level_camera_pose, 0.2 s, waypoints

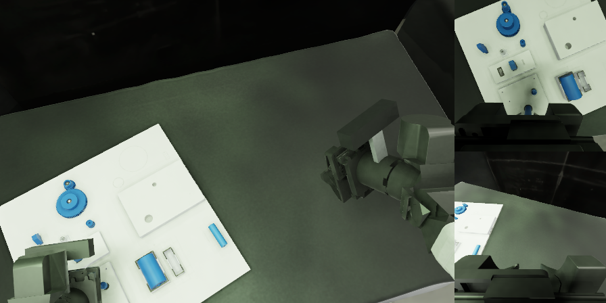R 195 620 258, -47 64 61, 80 0 60, 48. L -236 705 19, -5 94 33, 99 1 14, 27. Camera 754, 0 90 43, 100 0 0
R549655315453564561580500560048 L441676255495594533599501514027

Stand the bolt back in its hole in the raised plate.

R549655315453564561580500560047 L441672255494591542599500514027
